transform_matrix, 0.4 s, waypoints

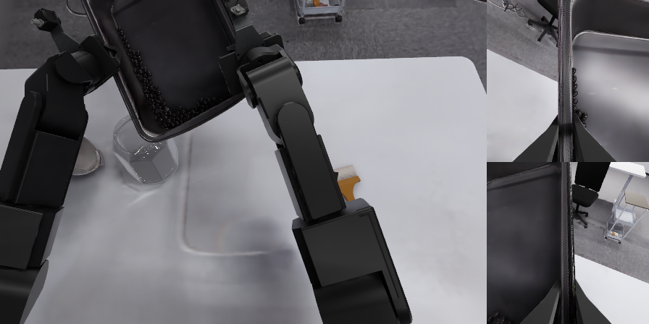R 663 -13 276, 83 33 -45, 43 -89 13, 12. L 679 236 239, 85 -13 -51, 20 -81 55, 12. Camera 212 -64 720, 46 6 -89, 7 -100 -3
right matrix: 0.361 0.428 0.829 0.663 0.301 -0.894 0.331 -0.013 0.883 0.131 -0.452 0.276; gripper: 0.012
left matrix: 0.482 0.203 0.852 0.679 0.575 -0.808 -0.132 0.236 0.661 0.553 -0.506 0.239; gripper: 0.012

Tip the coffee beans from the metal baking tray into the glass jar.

right matrix: 0.238 0.519 0.821 0.711 0.359 -0.832 0.422 0.041 0.902 0.194 -0.384 0.294; gripper: 0.000
left matrix: 0.338 0.243 0.909 0.704 0.642 -0.766 -0.033 0.287 0.688 0.595 -0.415 0.249; gripper: 0.000
